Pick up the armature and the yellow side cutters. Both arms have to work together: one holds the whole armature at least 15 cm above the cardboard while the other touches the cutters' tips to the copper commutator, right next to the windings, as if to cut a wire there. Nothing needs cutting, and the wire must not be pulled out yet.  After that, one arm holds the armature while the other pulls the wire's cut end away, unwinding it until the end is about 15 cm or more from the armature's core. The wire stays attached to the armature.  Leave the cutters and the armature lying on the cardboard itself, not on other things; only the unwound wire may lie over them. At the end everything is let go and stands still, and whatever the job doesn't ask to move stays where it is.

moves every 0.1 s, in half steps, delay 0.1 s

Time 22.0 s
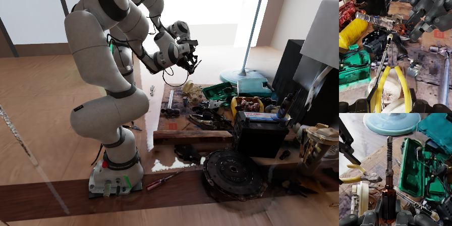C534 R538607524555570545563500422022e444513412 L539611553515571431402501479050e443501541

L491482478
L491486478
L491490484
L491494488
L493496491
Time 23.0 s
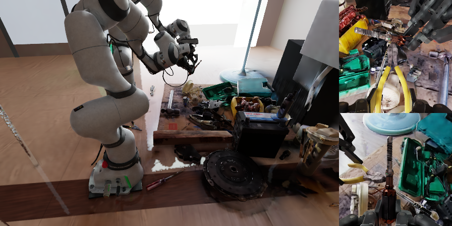C534 R538607524555570545563500422022e444513412 L539609549516570431402501478050e440500540

L495496496
R497498501 L495496496
R497498503 L495498496
R497500501 L495498496
R497500501 L495500496
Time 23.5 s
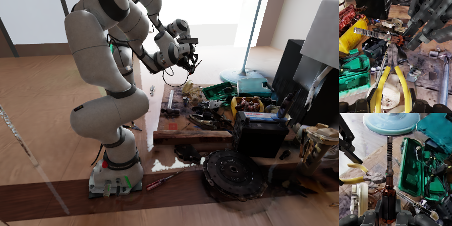C534 R538607524555570545563501422022e445513412 L538608549516571431402501479050e439500540

L497500497
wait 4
L497502508
L496506518
L495518543
L495530566502498501490
R505500498 L527542589512486507490
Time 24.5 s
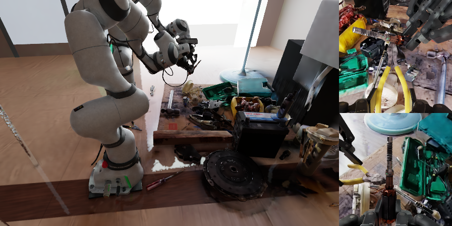C534 R537607525554571545563501423022e445512412 L537608550515570430402500479050e440500540

R508498496 L562556605524474515490
R508498496 L604562612536458524490
R507498498 L632564612545446529490
R505498498 L645568604545440527490
L648570596544440525490
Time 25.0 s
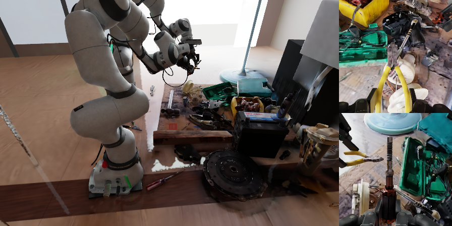C534 R538607524554571545563501423022e445512412 L550614565522583450412495453050e447502541

L629582589538446518490
L614592586533452514490
L587610576526462510490
L567622567521472508490
L547636553515482505490
